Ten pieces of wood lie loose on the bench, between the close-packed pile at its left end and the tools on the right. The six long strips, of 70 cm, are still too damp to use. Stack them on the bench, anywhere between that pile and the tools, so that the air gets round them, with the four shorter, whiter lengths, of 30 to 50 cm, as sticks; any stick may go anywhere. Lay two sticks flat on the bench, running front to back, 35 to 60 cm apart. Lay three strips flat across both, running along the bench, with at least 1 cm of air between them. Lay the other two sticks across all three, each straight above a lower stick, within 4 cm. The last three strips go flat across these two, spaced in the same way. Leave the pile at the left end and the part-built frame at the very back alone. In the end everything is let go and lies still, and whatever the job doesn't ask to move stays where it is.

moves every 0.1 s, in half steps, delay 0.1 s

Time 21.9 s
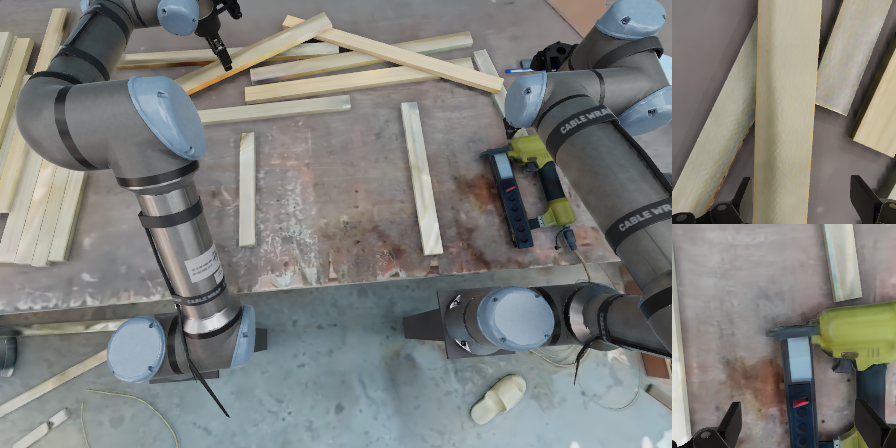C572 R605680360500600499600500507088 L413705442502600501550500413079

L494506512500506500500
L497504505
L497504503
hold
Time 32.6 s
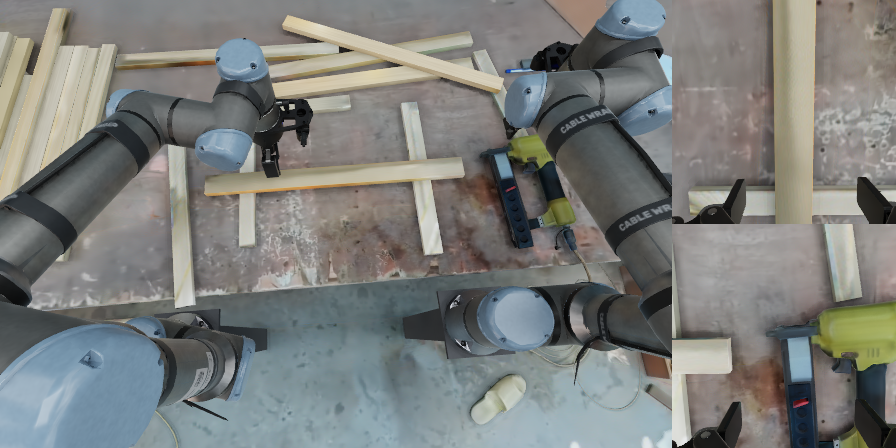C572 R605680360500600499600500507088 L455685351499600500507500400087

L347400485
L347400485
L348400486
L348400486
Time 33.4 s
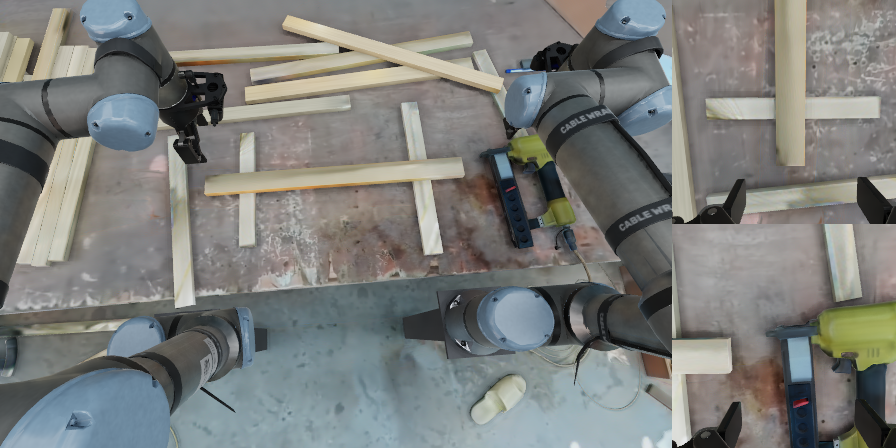C572 R605680360500600499600500507088 L424665348499600500507500400087

L490490498
L494494499
hold
hold
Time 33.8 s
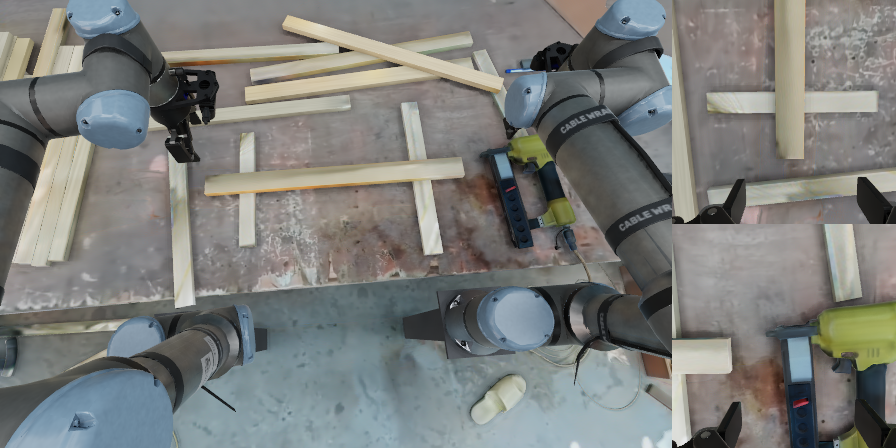C572 R605680360500600499600500507088 L422663348499600500507500400087

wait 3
R498498510500498500500
R488492533500490500500
R475486571500480500500
R458482616500468500500
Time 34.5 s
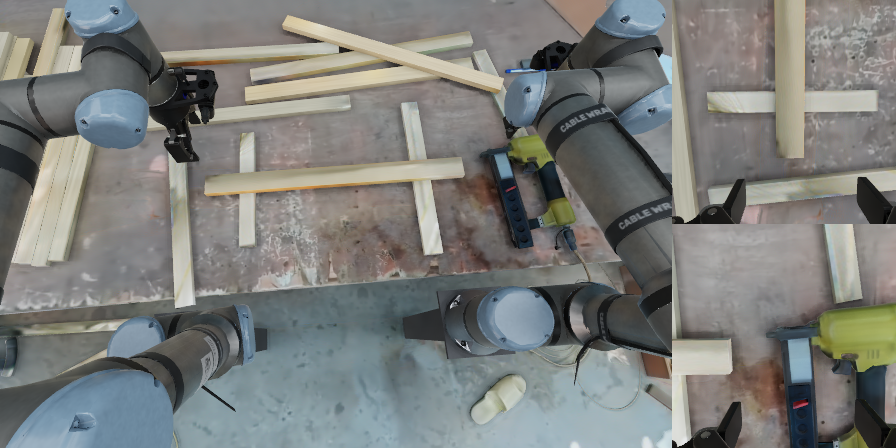C572 R605679363500600499600500509088 L422663348499600500507500400087

R435482662500456500500
R414486703500444500500
R390496737500434500500
R407502690500446500500
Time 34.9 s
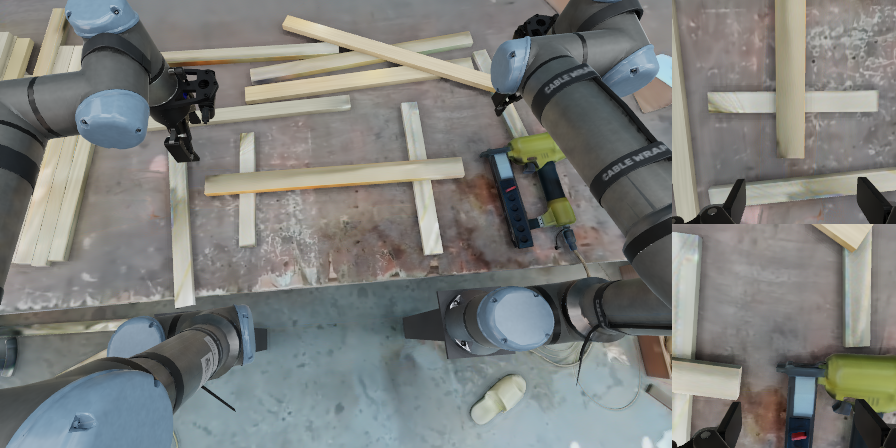C572 R598677379500600499597500525088 L422663348499600500507500400087

R389516707500442500500
R370534718500436500500
R393532673500448500500
R371550691500440500500
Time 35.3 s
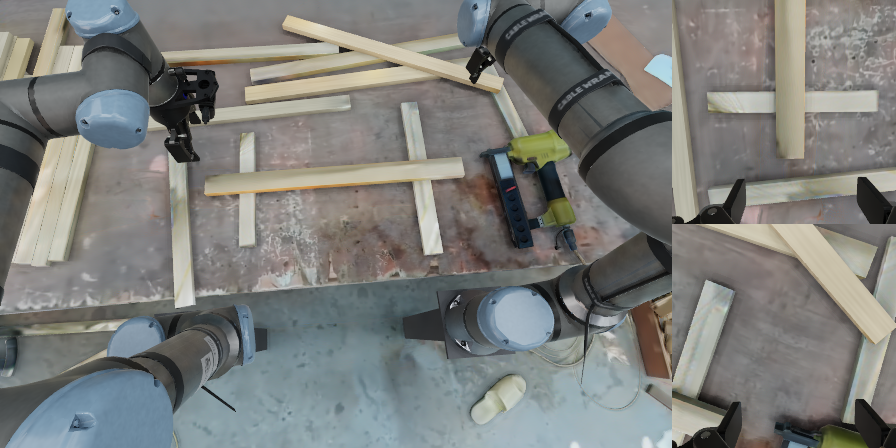C572 R583679408500600500586500551088 L422663348499600500507500400087

R353570697500436500500
R379560656500448500500
R360580664500442500500
R350594662500440500500
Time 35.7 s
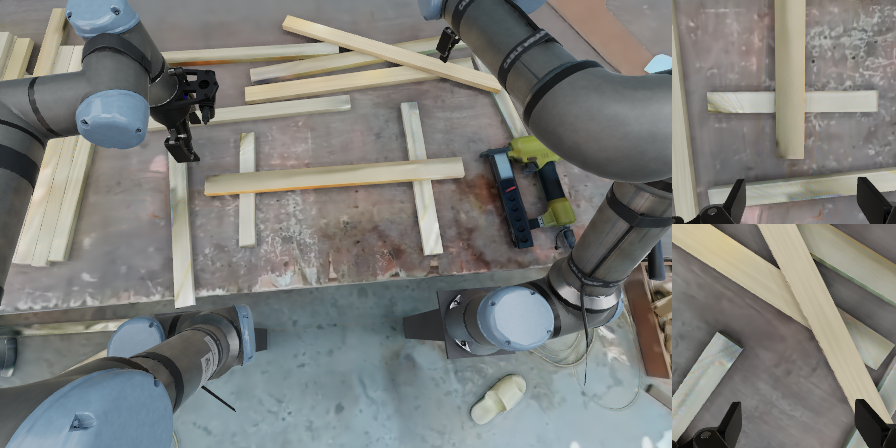C572 R568686429500600500572500570088 L422663348499600500507500400087

R336610660500436500500
R369592624500450500500
R371596611500452500500
R382592592500456500500
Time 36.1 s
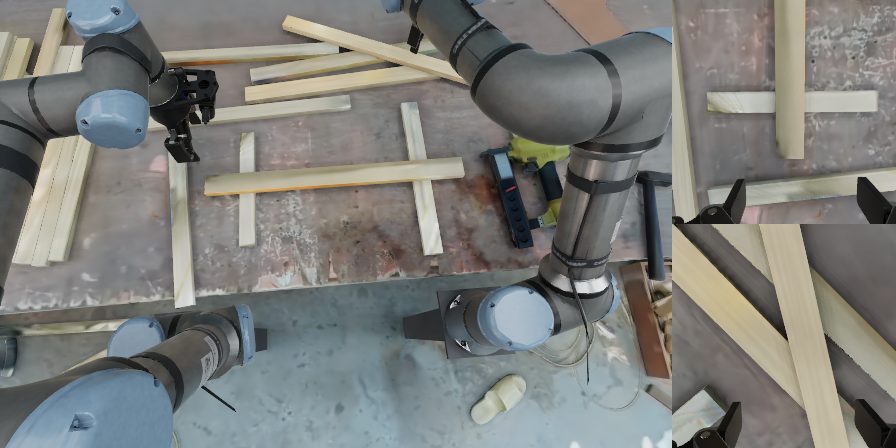C572 R553696445500600500555500583088 L422663348499600500507500400087

R393586578500460500500
R414572559500468500500
R442550539500478500500
R466532522499488498500
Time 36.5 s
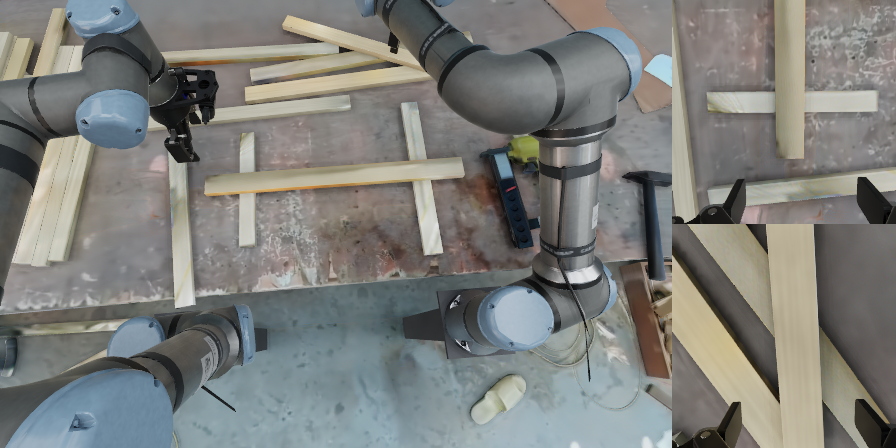C572 R540705455500600500541500591088 L422663348499600500507500400087

R483518511499494498500
R491510505
R496506501
R497504500
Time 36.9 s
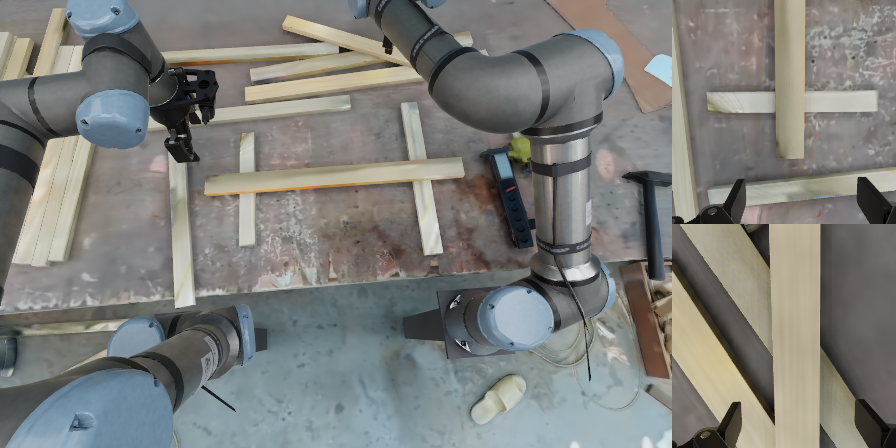C572 R537708457500600500537500593088 L422663348499600500507500400087

R497504500
hold
hold
hold
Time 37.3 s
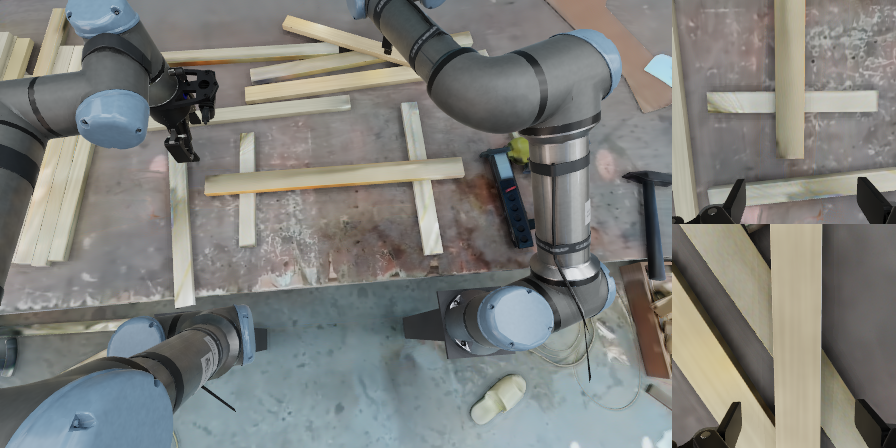C572 R537708457501600500537500593088 L422663348499600500507500400087

hold
hold
R501510502501500502480
R500520503501500502480
R501530504501500502480
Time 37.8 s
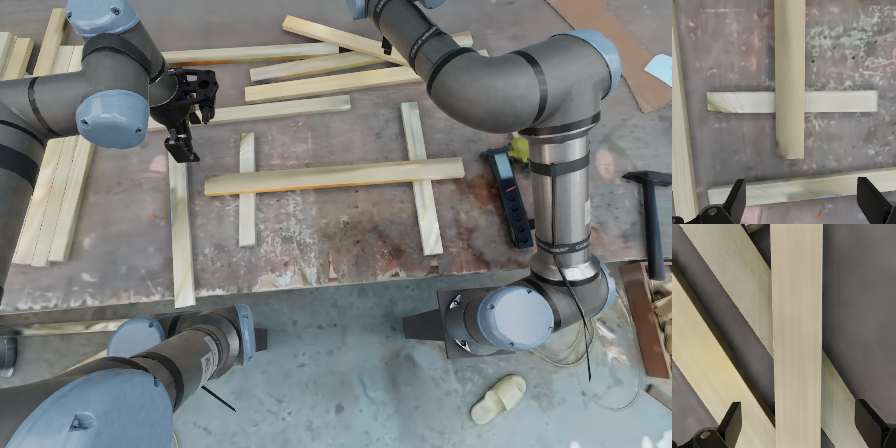C572 R536709457500600500537500593088 L422663348499600500507500400087

R501538504
R503544503
R501546502
R503540500
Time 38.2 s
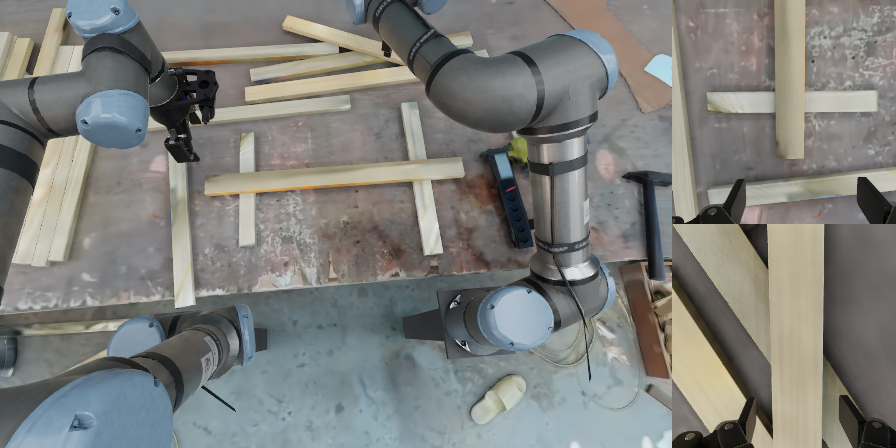C572 R536713457500600500537500593068 L422663348499600500507500400087

R503534500
R503524500499500498489
R503514500499500498489
R503508500500500500480
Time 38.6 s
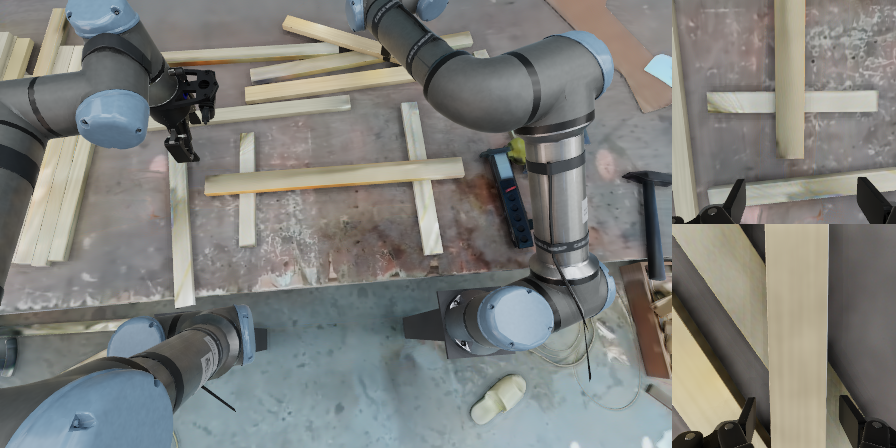C572 R536717457500600500537500593068 L422663348499600500507500400087

R503504500500500500480
R500500500500500500460
R500500500500500500460
R502500499500500500460
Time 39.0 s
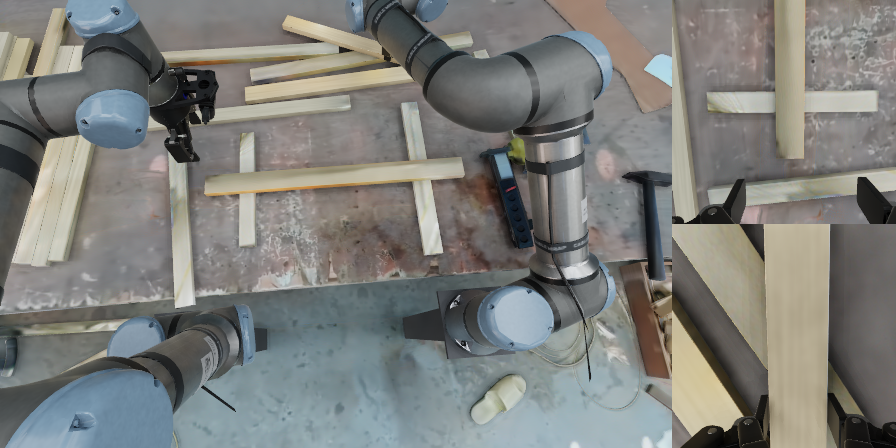C572 R536717457500600500537500593048 L422663348499600500507500400087

R502500499500500500460
R502486499500500500460
R502472499500500500460
R491444469500500500460
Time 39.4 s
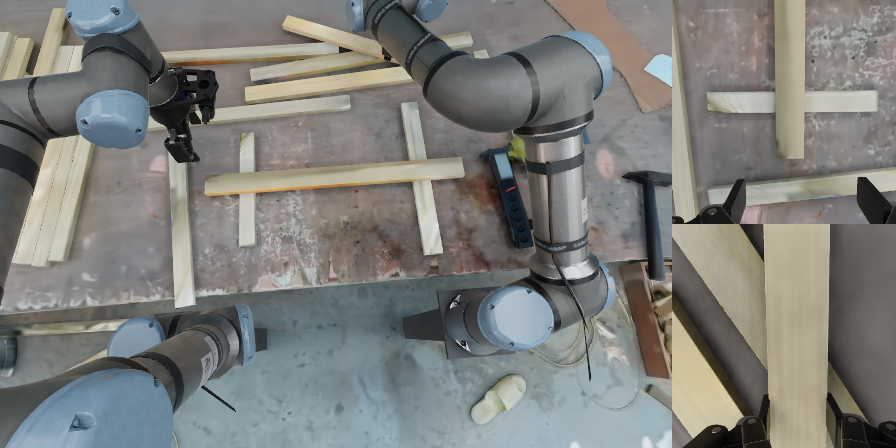C572 R536717457500600500537500593045 L422663348499600500507500400087

R481418438
R479424442
R481442451
R489464470
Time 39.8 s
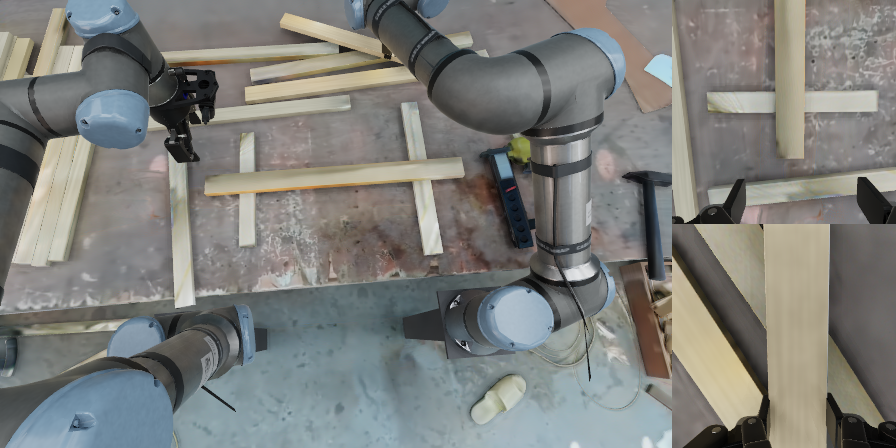C572 R535710451500600500537500593045 L422663348499600500507500400087

R493478485
R497486493
R497490497
R496492498
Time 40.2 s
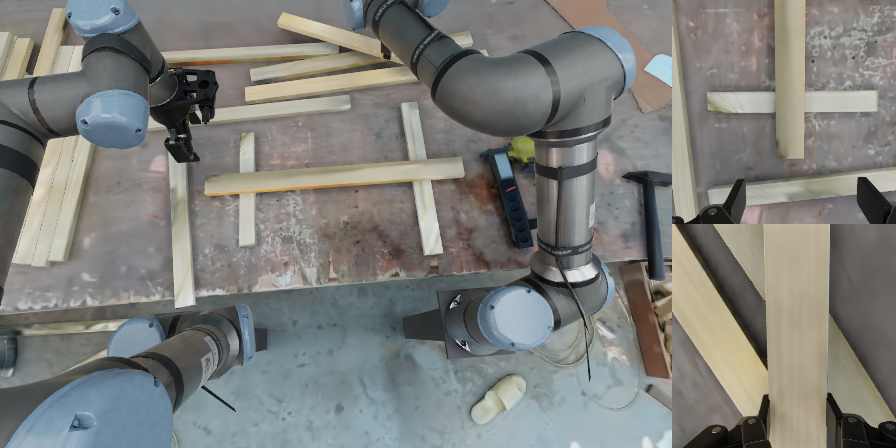C572 R534707450500600500537500593045 L422663348499600500507500400087

R497496500
hold
hold
hold
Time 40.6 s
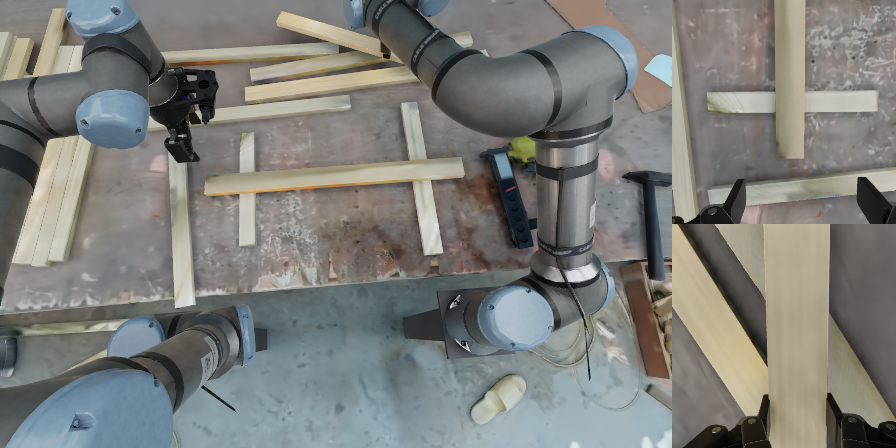C572 R534707449500600500537500593045 L422663348499600500507500400087

hold
R493500495
R470498475500496500490
R434492443500492500490
R394486400500486500490
R359482357500482500490
R334480310500478500490
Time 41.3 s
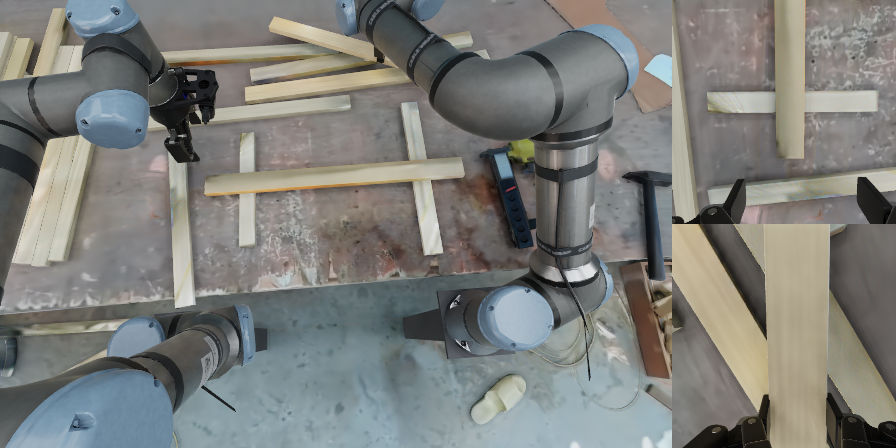C572 R527706443500600500534500594045 L422663348499600500507500400087

R367484340500482500490
R363486307500478500490
R365488275500476500490
R396492314500480500490
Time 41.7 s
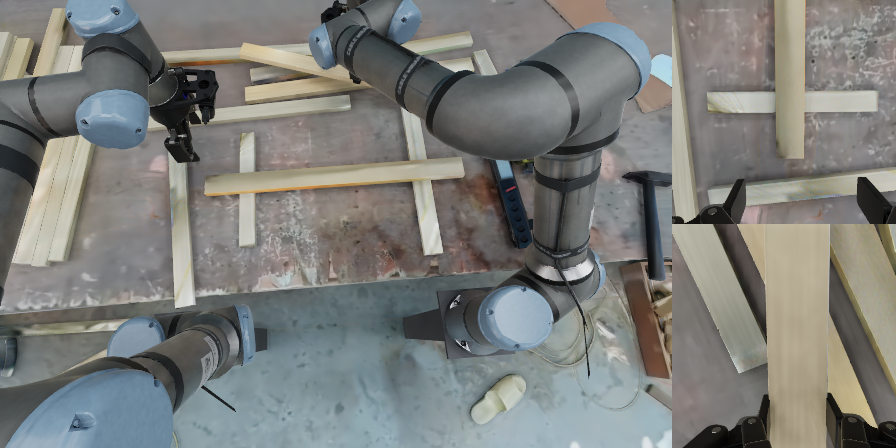C572 R509704423500600500526500597045 L422663348499600500507500400087

R398496277500478500490
R409502247500474500490
R431502293500480500490
R444508265500476500490
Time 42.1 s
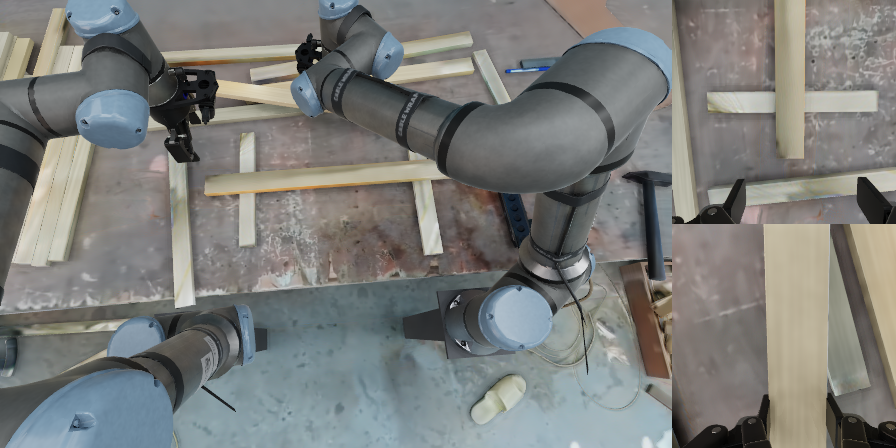C572 R494703392501600500515500599045 L422663348499600500507500400087

R463514253500474500490
R481522233500472500490
R492520289500478500490
R509524295500478500490
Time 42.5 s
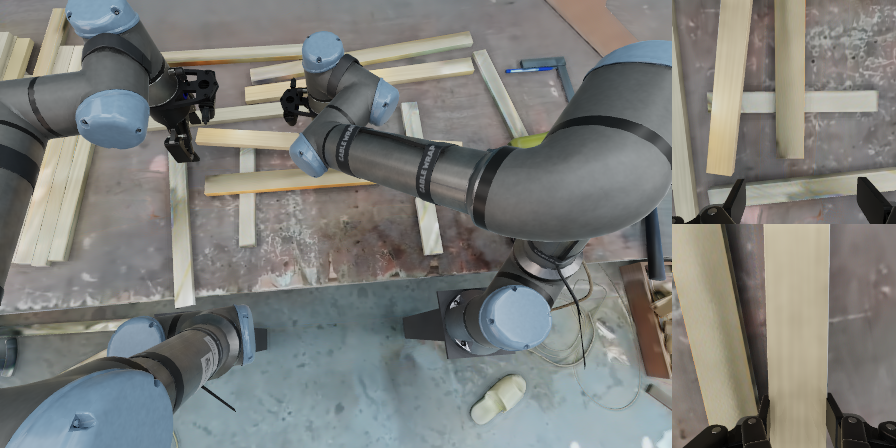C572 R490704367501600500506500600045 L422663348499600500507500400087

R525528311500480500490
R534530322500480500490
R537528345500482500490
R531524382500486500490
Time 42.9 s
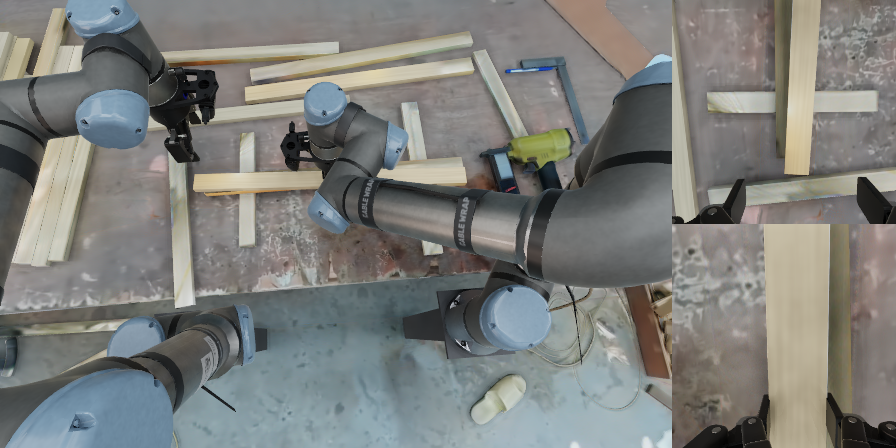C572 R492707344501600500498500600045 L422663348499600500507500400087

R523516423500492500490
R515510455
R508506478
R504504489
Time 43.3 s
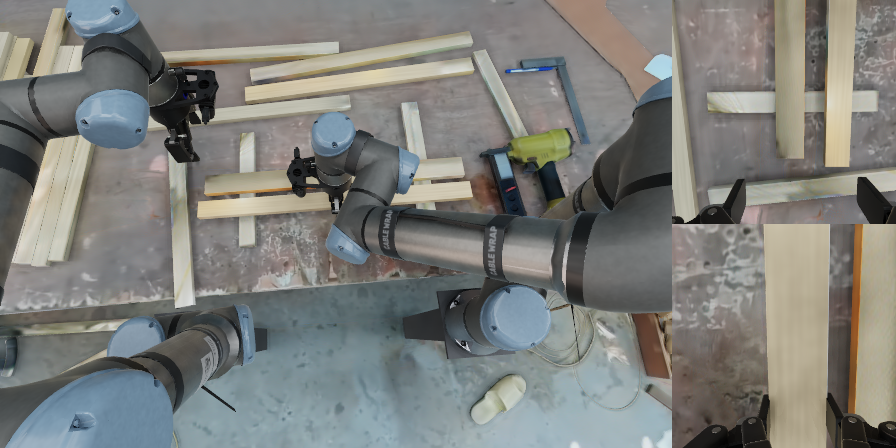C572 R495709332501600500493500600045 L422663348499600500507500400087

R502502496
hold
hold
hold
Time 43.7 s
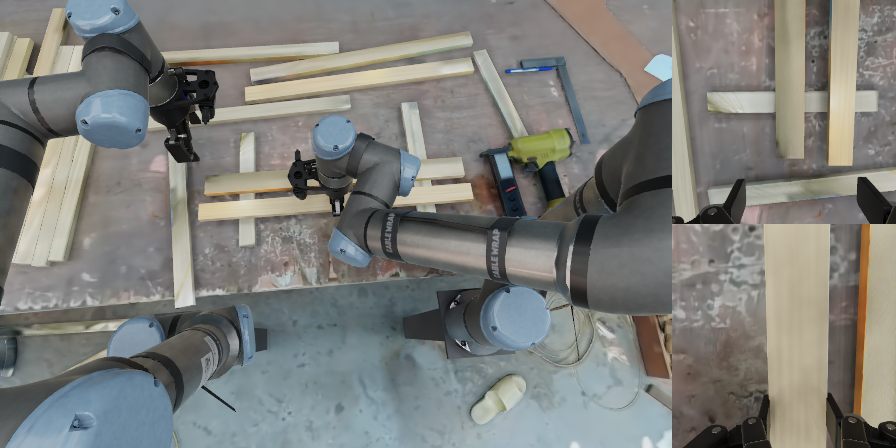C572 R495710331501600500493500600045 L422663348499600500507500400087

hold
R502508499
R504516499
R504524499
R504530499
R503532500
R503534500
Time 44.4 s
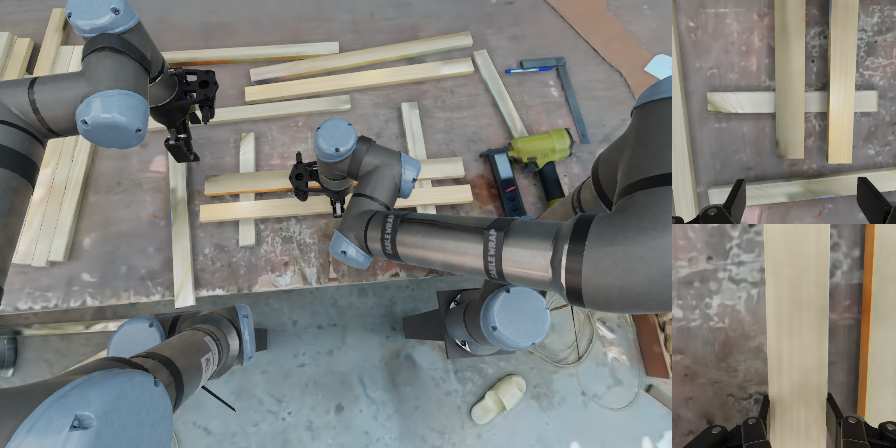C572 R496712331500600500493500600045 L422663348499600500507500400087

R503532500
R501530502
R501524502
R501518502
